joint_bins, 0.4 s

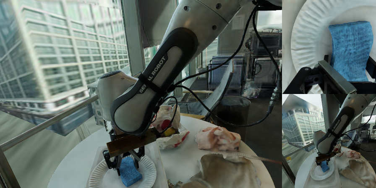R joints 2 41 22 -104 -25 140 51, 595 250 165, 1 0 -100, 21 98 0, 61. Camera 157 435 602, 80 -51 -33, -57 -81 -12

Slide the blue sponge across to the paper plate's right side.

130 127 126 127 130 128 127 184
